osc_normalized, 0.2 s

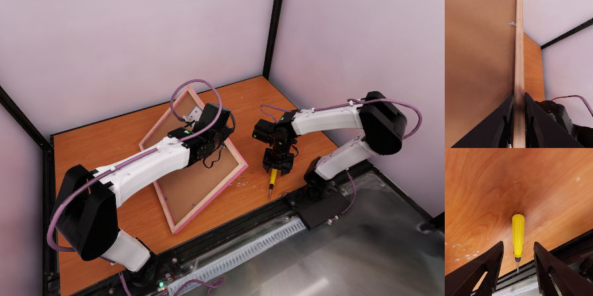R 129 -227 37, -2 0 -100, -69 -72 2, 44. L 243 -47 232, 65 -50 -57, 2 -75 66, 15. Camera -250 178 782, 59 -29 -76, -44 -90 0

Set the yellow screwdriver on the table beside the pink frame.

[-0.002, -0.004, -0.038, 0.000, 0.000, 0.000, -0.01, 0.000, 0.000, 0.000, 0.000, 0.000, 0.000, 1.00]
